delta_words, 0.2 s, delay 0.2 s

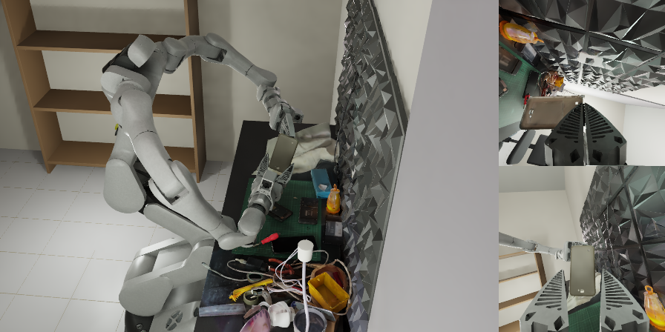R 105 1018 1511, 33 -12 94, 93 22 -29, 85. L 148 950 1581, 20 -1 -98, 27 -96 7, 0. Camera 1244, 0 56 83, 100 0 0

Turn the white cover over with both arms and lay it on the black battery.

R away 4 tipaway 2 cw 2 tipleft 1 open 1 L down 4 near 4 ccw 1 tipleft 2 close 1
